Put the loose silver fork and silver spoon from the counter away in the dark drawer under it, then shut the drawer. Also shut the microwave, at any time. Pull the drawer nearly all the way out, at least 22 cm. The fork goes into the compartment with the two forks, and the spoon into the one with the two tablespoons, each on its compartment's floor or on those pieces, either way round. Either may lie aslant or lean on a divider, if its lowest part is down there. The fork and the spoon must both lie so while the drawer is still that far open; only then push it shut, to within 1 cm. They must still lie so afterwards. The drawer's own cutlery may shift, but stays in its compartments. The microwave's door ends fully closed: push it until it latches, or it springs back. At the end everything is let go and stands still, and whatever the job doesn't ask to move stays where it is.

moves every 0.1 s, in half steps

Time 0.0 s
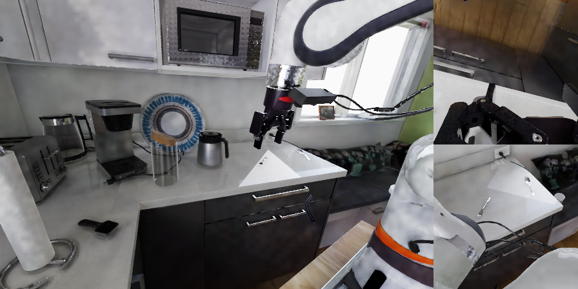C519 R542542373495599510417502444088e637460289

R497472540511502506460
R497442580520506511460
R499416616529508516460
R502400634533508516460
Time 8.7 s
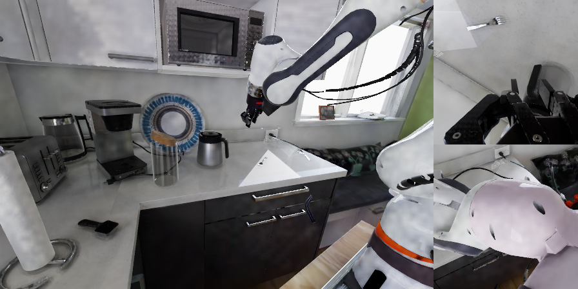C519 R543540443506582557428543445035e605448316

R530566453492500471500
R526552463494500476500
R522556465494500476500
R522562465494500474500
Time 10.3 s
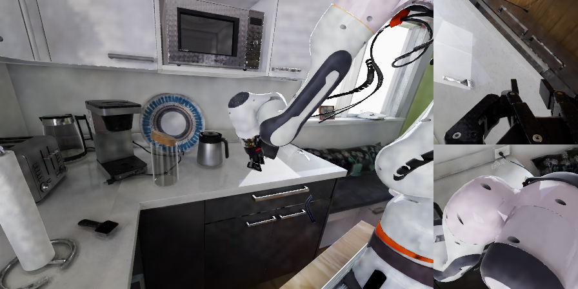C519 R554581420542581542458558430035e598450336

R517572499495492478500
R515576500504480483500
R512574503511468491500
R515572505520460496500
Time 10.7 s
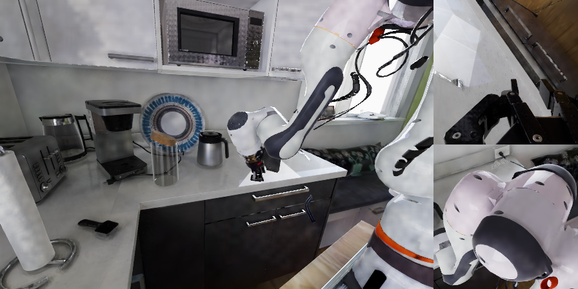C519 R557593420543576549472563427035e596452347

R520572500520456500500
R522572501520454502500
R522572501520454502500
R521574504519454503500
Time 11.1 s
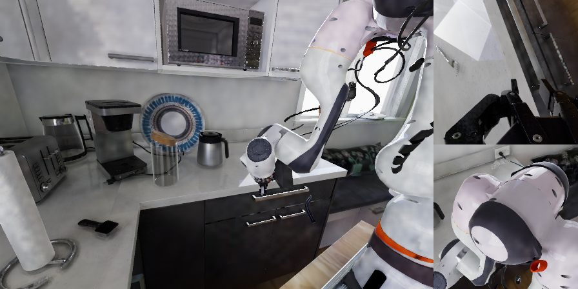C519 R561603421529569566491571430035e595455355

R519574505519454503500
R522574510520454502500
R521574513520454502500
R520576516520452502500
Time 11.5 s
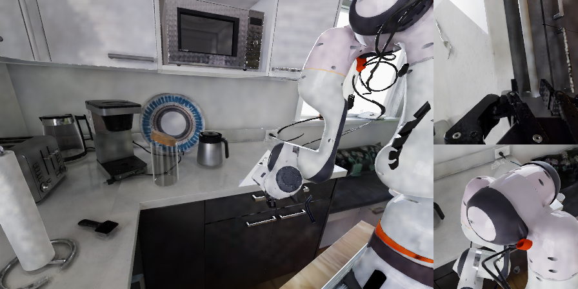C519 R565614423510562578508578437035e595461366

R520578516520452502500
R513556510514468503500
R504546520508484503500
R492532532504494505500
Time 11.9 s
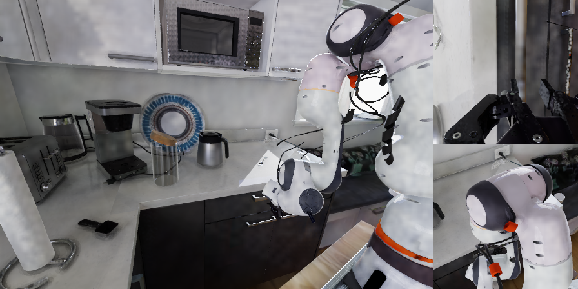C519 R568624424498557582518581444035e595469377

R484524544504496505500
R487520547
R491520541
R494518531e487520516
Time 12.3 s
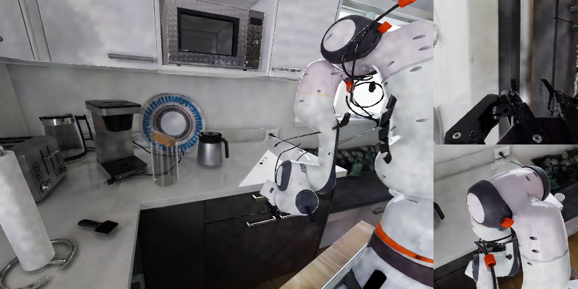C519 R567626430496556583517582445035e595472381

R496518526e486518513
R494516522
R491514521
R492514523
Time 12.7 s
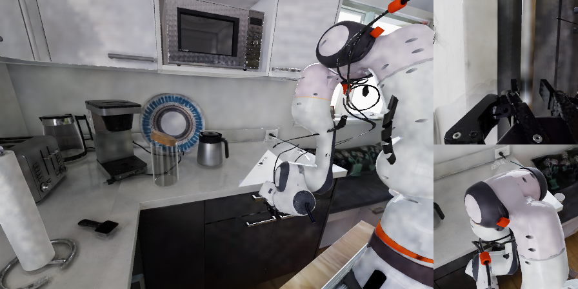C519 R567628432497555583518582446035e594474382

R493512520
R494510516
R494508511
R494506507
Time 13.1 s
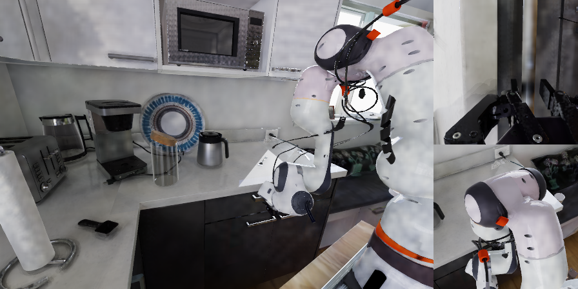C519 R567629434497555583517582446035e594476384

R496504506
R496502506
R496502506
R495502504
